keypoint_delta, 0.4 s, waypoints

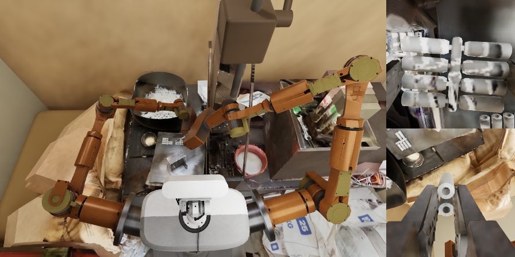R -22 804 432, -52 85 9, -39 -14 -91, 8. L 17 1142 646, 29 96 -5, -14 -1 -99, 61. Camera 1286, 1 86 51, 100 -1 0

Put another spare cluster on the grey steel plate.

R499501502498498493504501507 L491515458500502507499500498
